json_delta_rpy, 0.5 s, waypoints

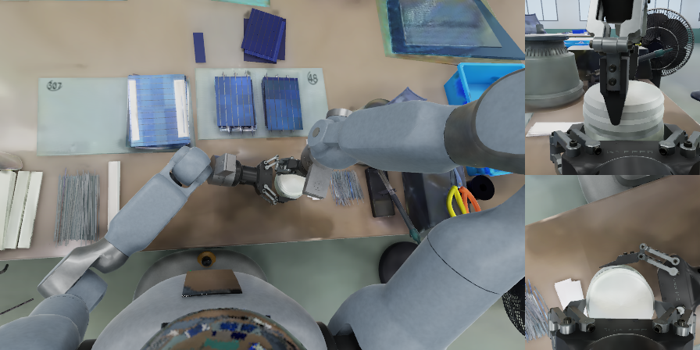R 335 -232 90, 1 0 -100, 31 95 0, 86. L 333 -249 48, -10 -97 -24, -99 10 0, 90. Camera 137 11 934, 24 -18 -96, -4 -98 17

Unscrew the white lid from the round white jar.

{"right": {"position": {"x": -1.0, "y": -1.4, "z": 23.8}, "rotation": {"roll": 0.1, "pitch": 0.5, "yaw": 8.6}, "grip": 0.74}, "left": {"position": {"x": -1.2, "y": -2.5, "z": 6.1}, "rotation": {"roll": -0.9, "pitch": 0.0, "yaw": -0.1}, "grip": 0.75}}
